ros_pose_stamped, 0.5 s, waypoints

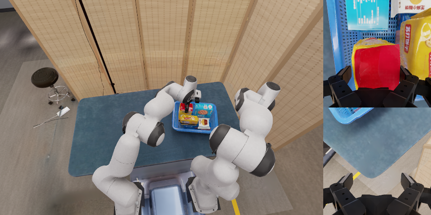R 356 -584 274, 0 0 -100, 75 -67 0, 85. L 558 -219 152, 0 0 -100, -98 18 0, 80. Camera -151 6 1261, 55 -2 -84, -8 -100 -2
right_pose: {position: {x: 0.3563, y: -0.5840, z: 0.2742}, orientation: {x: 0.913, y: 0.408, z: 0.000, w: 0.002}}
right_gripper: {position: 0.0846}
left_pose: {position: {x: 0.5582, y: -0.2189, z: 0.1516}, orientation: {x: 0.638, y: -0.770, z: 0.002, w: 0.000}}
left_gripper: {position: 0.0800}

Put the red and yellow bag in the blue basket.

right_pose: {position: {x: 0.3563, y: -0.5840, z: 0.2743}, orientation: {x: 0.910, y: 0.416, z: -0.002, w: 0.002}}
right_gripper: {position: 0.0845}
left_pose: {position: {x: 0.5559, y: -0.1780, z: 0.2366}, orientation: {x: 0.640, y: -0.769, z: 0.000, w: -0.002}}
left_gripper: {position: 0.0804}
